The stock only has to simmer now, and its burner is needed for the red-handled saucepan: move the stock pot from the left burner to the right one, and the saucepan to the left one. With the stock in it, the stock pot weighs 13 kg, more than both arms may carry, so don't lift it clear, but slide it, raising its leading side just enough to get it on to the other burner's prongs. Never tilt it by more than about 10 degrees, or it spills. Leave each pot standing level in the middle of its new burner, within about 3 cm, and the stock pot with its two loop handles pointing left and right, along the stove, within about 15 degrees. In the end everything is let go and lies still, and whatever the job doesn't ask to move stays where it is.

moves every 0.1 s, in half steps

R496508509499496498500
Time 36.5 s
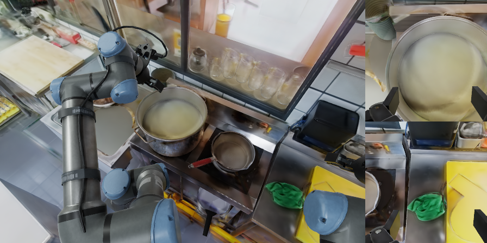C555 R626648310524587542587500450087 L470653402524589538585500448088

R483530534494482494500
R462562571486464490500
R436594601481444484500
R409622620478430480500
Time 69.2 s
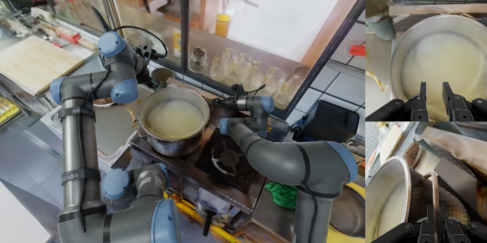C555 R536706427422546543561573531009 L470653402524589538585500448022

R521500473498514501491
R519500474497514502491
R518498472498514504491
R517500471497514502491
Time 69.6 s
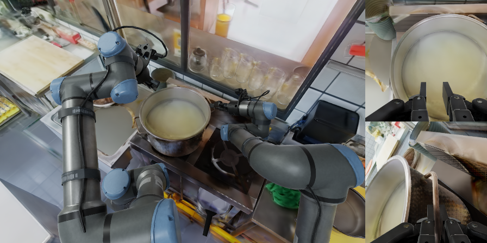C555 R538706423426546549562574524009 L470653402524589538585500448022

R517498471497514502491
R514500470497514502491
R514498470498514504491
R513498468498514504491
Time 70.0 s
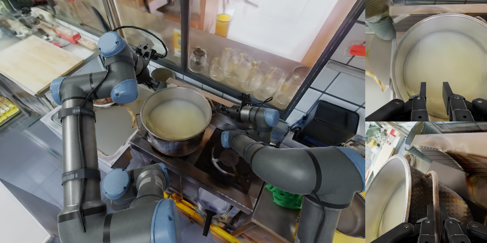C555 R541706418430545555563576518009 L470653402524589538585500448022

R511498468498512504491
R511500468498514504491
R509498469499512503491
R509498469497514502491
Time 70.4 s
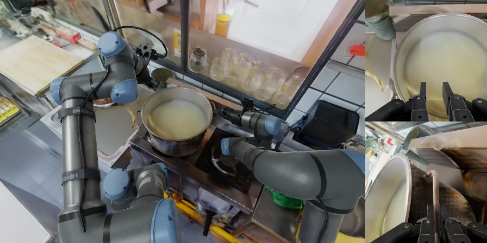C555 R543706412434545560563577512009 L470653402524589538585500448022

R506500468497512502491
R506498468498514504491
R505498466499514503491
R503498467499514503491
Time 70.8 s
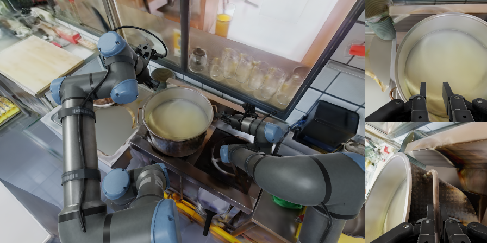C555 R544706408438544565562578506009 L470653402524589538585500448022

R503498467499512503491
R502498468498512504491
R501498467498512504491
R501498467498514504491
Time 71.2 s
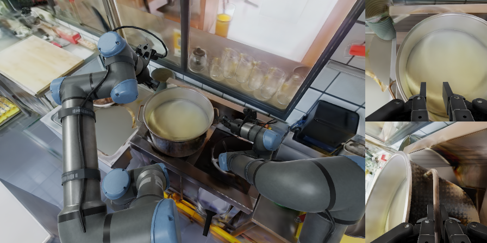C555 R545706401444544570561580499009 L470653402524589538585500448022

R501498467499514503491
R498498466499514503491
R498498466499512503491
R496498467499512503491
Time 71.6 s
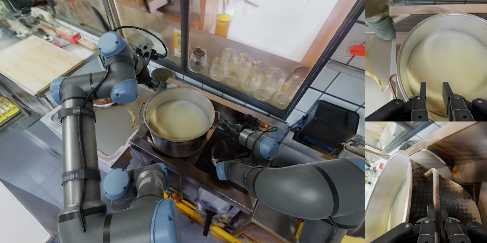C555 R544706396449543574559581493009 L470653402524589538585500448022

R496498467499512503491
R494498468499514503491
R494498468500514504491
R494498468499514503491
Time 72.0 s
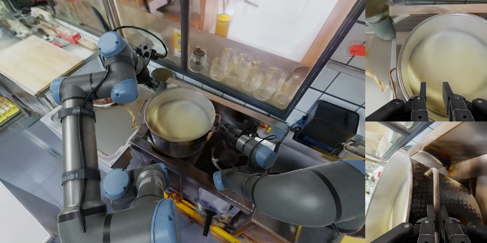C555 R544706390455543579557582488009 L470653402524589538585500448022

R496498479501508502491
R495498480500508500491
R495498480501508502491
R494498478499508503491
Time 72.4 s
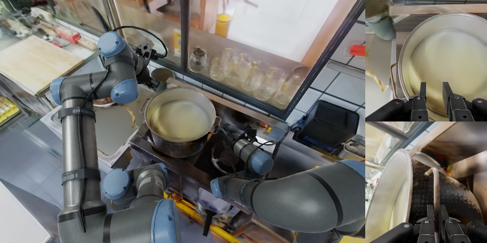C555 R543706387460542581555582485009 L470653402524589538585500448022

R493498481499506503491
R493498481500508500491
R492498479500508500491
R495498484
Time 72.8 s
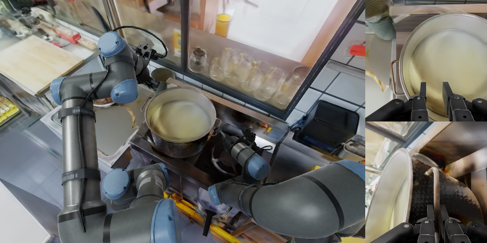C555 R542706384464542583554582482009 L470653402524589538585500448022

R494498487501504502491
R494498487501506502491
R493498485500506500491
R494498487500504500491
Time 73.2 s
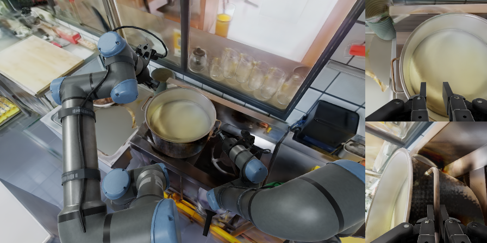C555 R541706382466542584553582480009 L470653402524589538585500448022

R494498487500504500491
R495498489
R495498489500504500491
R496498490
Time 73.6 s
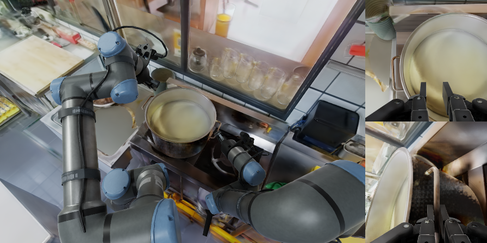C555 R541706380469542585553582479009 L470653402524589538585500448022

R496498490500504500491
R496498493
R496498493
R496498493501502502491
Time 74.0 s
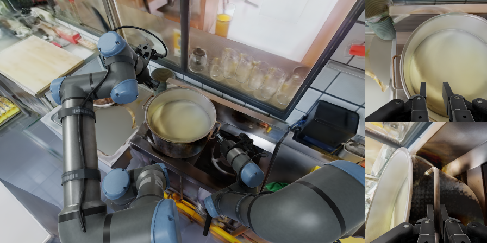C555 R540706379471542586552582478009 L470653402524589538585500448022

R495498492
R495498492
R497498495500502500491
R496498493
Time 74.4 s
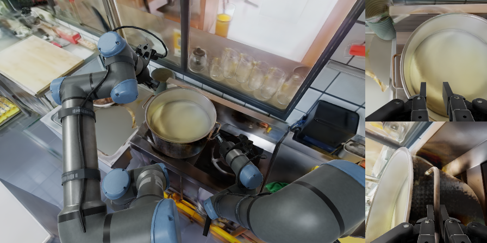C555 R540706378472542586551583477009 L470653402524589538585500448022

R496498493
R496498493500502500491
R496498493
R496498493
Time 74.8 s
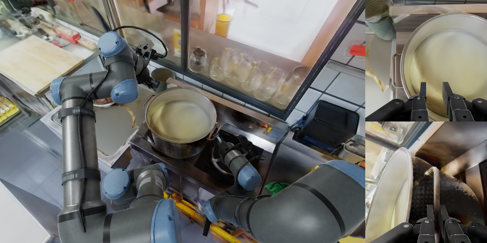C555 R539706378474542587551582476009 L470653402524589538585500448022

R496498493
R497498495
R498498497
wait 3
L503502501497500499500
L514504503490500499500
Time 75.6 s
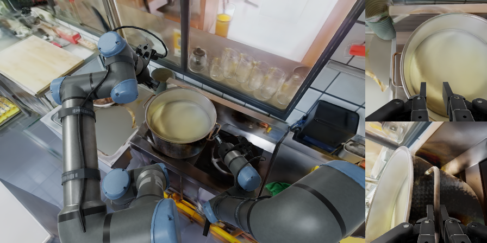C555 R539706377473542587551582476009 L470653402524589538585500448022

L530508507481498500500
L551514511472498501500
L569524513464496503500
L587534515460496508500
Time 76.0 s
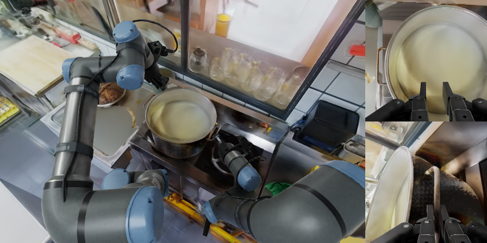C555 R539706377473542587551583476009 L478655403523594524586492450022

L604544513457494515500
L625554507458496524500
L641564500461496531500
L654574487465498538500
